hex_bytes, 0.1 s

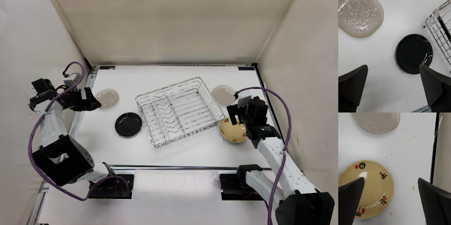R 352 700 416, 13 53 84, 90 -41 12, 85. L -376 650 439, 35 63 69, 94 -26 -23, 85. Camera 855, -1 86 51, 100 1 0

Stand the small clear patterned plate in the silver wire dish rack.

80080080080080080077C800800800800800800000
